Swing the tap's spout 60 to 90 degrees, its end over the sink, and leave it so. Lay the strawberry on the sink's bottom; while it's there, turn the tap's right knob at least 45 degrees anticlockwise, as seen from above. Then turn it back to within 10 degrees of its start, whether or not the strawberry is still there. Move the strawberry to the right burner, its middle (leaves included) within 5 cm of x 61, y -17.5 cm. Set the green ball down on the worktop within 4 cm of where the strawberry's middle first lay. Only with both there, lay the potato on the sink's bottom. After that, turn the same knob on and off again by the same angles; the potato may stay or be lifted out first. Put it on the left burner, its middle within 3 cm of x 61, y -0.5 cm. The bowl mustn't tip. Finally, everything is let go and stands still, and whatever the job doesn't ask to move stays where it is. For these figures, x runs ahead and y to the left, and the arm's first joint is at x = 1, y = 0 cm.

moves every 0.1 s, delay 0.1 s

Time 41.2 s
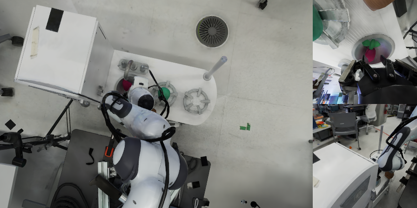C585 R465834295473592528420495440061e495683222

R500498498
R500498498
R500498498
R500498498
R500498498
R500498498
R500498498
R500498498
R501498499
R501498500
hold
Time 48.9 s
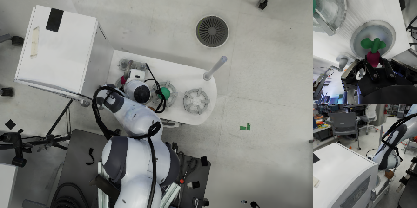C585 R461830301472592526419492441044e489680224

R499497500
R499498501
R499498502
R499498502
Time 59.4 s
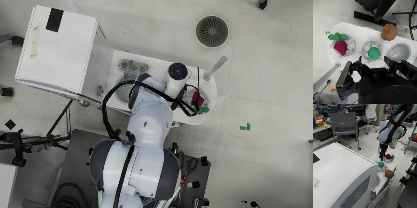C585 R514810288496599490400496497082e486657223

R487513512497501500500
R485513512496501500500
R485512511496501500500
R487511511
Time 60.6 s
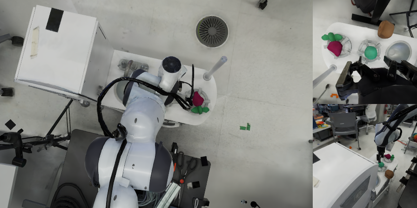C585 R509814290497599485400497501082e482662225

R502498502
R502498500
R500498499
R499499498
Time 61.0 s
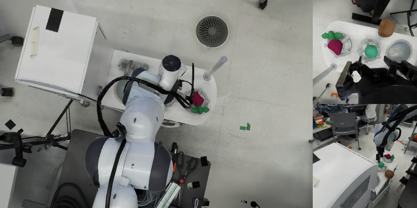C585 R510814291497599486400497500082e482663225

R499499498
R499499498
R499499498
R499499498
R499499498
R499499498
R499499498
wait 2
R499498500
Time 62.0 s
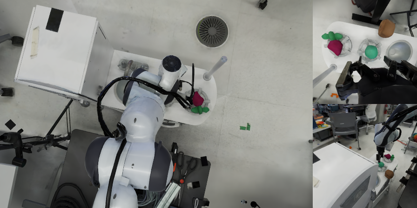C585 R509814291497599485400497501082e482663225

R499498501
R499498501
R500498501
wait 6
R499509498
R498518496
R498526495
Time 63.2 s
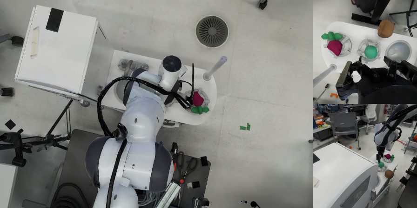C585 R509814290496599485400496500082e482663225

R499531496
R500532498
R502526502
R503523505
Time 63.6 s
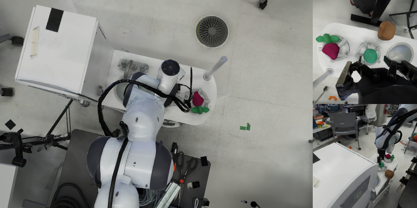C585 R508819287496599484400496500082e482666226

R503521508
R503520508
R503521508
R503519507
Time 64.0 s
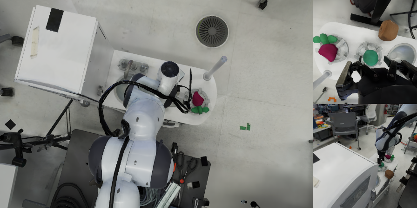C585 R508823287496599484400496500082e483669226

R503519507
R503519507
R503518507
R503515507
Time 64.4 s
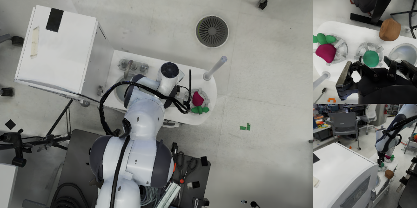C585 R508825286496599484400496500082e483671226

R503513507
R503511508
R503511508
R503511507502500500460
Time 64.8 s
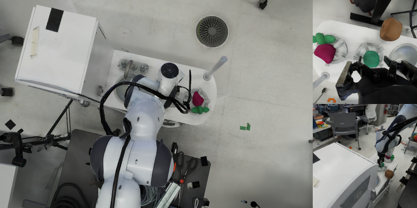C585 R508826287496599485400496500082e483673226

R502510505502500500460
R502508504501500500460
R501504503501500500460
R500501502500500500460
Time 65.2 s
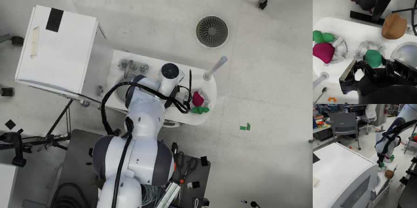C585 R509829288496599486400496500052e483675226

R499499501500500500460
R499498500500500500460
R499498499500500500460
R499498499
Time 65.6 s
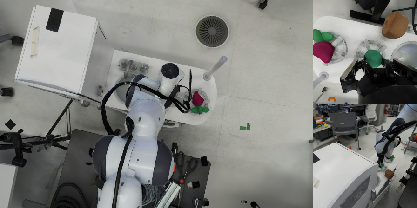C585 R509829288496599486400496500052e483676226

R499498499
R499498499
R499498499
R499498499
R499498499
R499498499
R499498499
R499498499
R499498499
R499498499
R500498499
R500499499
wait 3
R502489497
R503478495
R510471484
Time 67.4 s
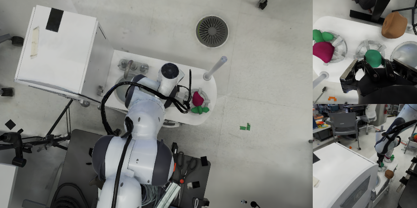C585 R508828288496599487400496500052e483674226

R516468474
R519472469
R523481462500500500490
R525488458
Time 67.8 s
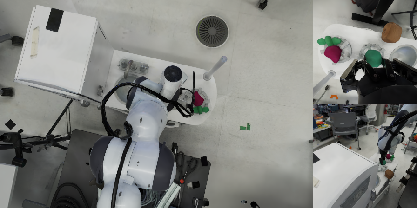C585 R512821283497599487400497500052e485665225

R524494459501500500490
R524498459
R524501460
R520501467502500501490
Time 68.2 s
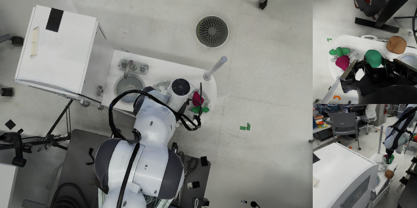C585 R520819271498599487400498500046e489659223

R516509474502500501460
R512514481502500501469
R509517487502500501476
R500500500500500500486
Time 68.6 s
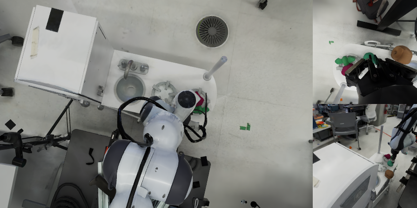C585 R525822260498599488400498500003e494658222

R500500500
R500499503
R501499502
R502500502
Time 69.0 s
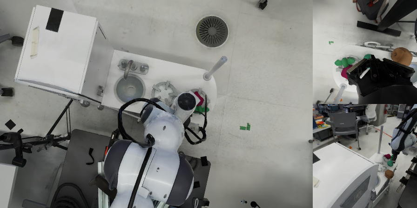C585 R525822260498599488400498500000e494658221

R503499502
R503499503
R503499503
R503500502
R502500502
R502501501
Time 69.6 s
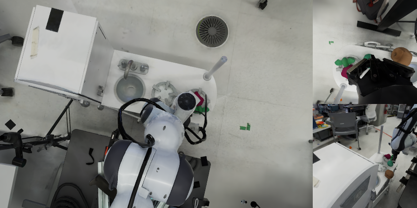C585 R525821260498599488400498500000e494658221

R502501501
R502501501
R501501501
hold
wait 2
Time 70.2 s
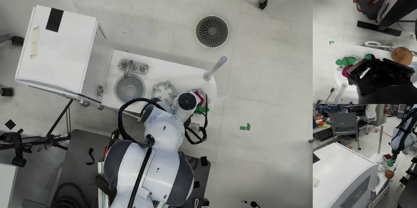C585 R525821260498599488400498500000e494658221

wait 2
R500500501500504500540
R501497502500507500540
R501493504500513500540
R502490505499518500540
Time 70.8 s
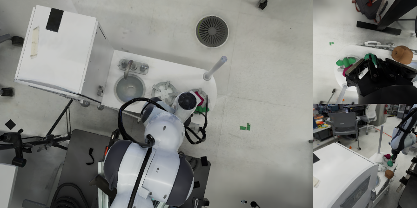C585 R525821261498599488400498505018e494658221

R502488506499522500540
R502487507499523500540
R502489508499524499539
R502492509499524499529
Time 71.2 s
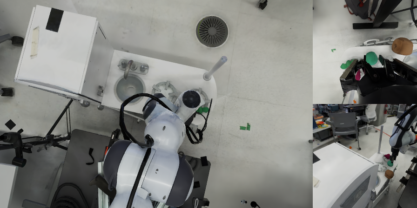C585 R527819263495599489404498527057e494657221

R502495509499524499519
R502497509499524499510
R503499509499524499500
R503500509499524499500
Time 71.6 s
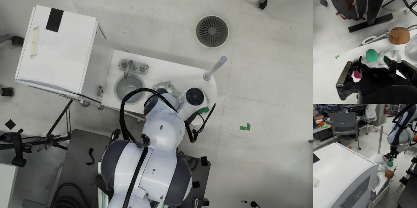C585 R527817266493599489413499550081e493657222

R503502506499517499500
R503504506499516499500
R503505505499516499500
R503505505499514499500
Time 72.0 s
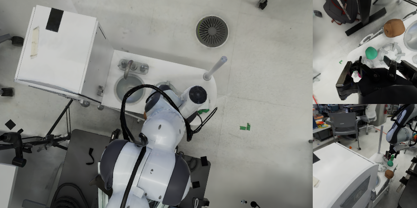C585 R528816268491599490425499567081e492657222

R502505504499511499500
R502505503500506499500
R501505501500503499500
R501505500
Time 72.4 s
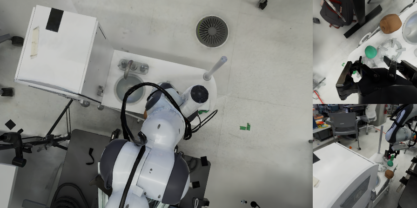C585 R529816269490599491433500574081e492658222

R501505500
R501505500
R501504500
R500503500
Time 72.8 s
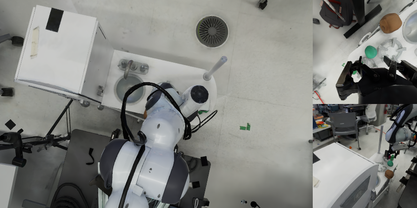C585 R529817269490599491434500575081e491658222

hold
hold
hold
hold
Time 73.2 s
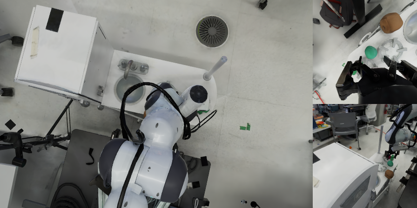C585 R529817269491599491433501575081e491660223

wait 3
R500509499
R499519499
R498527498501500501500
R497531499
R497529501
R498521503
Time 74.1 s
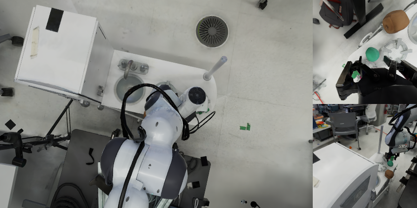C585 R528823267491599490433501575081e491664223

R499517504
R499514504
R499512504
R499512504
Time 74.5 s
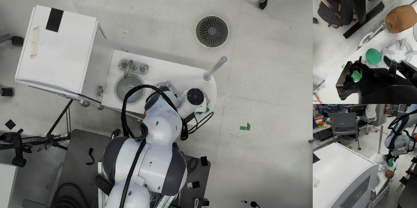C585 R528829267491599490433502575081e492669224

R499510503
R498511503
R498511503
R498510503
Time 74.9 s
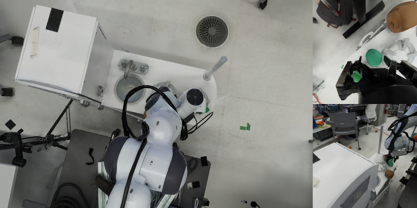C585 R528831267491599490433501574081e492671224

R499507503
R499505503
R499503503
R499502503
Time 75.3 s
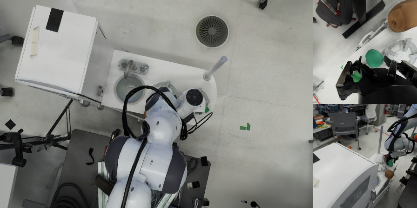C585 R528833267491599490433501574081e492673224

R499501502501501501460
R500501501501500501460
R500501500500499501460
R499501500500499500460
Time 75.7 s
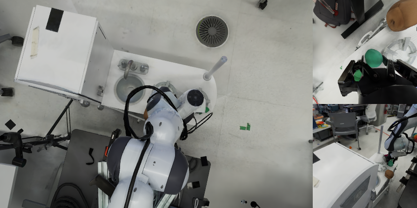C585 R527833268490599492434500575062e493673223

R499500500500499500460
R499500499500499500460
R500500499500499500460
R500500499500499500460
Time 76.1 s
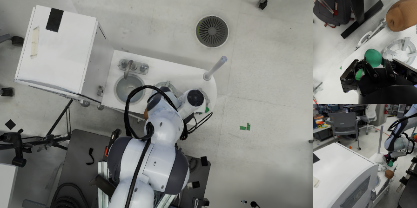C585 R527833268490599492434499575049e494673223

hold
hold
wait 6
R500489496500498500490
R500478493500495500490
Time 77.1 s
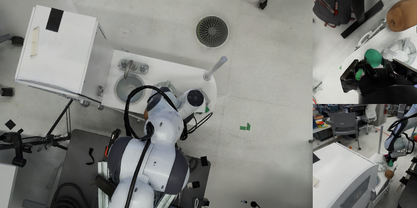C585 R527833268490599492433499575049e494673223

R499477485500489500490
R498477479500485500490
R497481480500487501490
R496489482500490501490
